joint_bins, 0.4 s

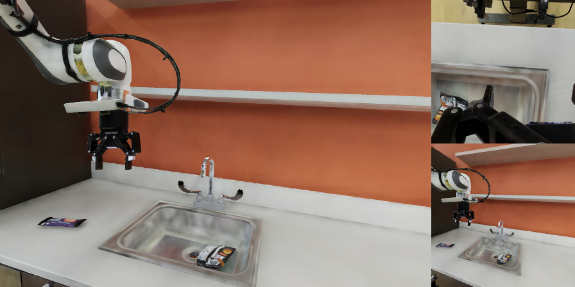R joints 2 -17 7 -142 -4 114 4, 378 44 257, -18 -12 -98, -9 99 -11, 87. Camera -86 -366 436, 95 26 -16, 27 -96 5

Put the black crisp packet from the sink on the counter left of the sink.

119 145 119 132 125 146 123 254
